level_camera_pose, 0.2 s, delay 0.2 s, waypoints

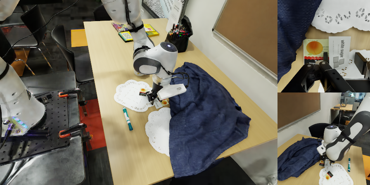R 153 636 527, 3 100 2, -91 4 -42, 52. Camera 654, 6 73 68, 100 -8 0
R538659382503600502409504458052

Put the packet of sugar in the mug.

R539660382505600502410506457053
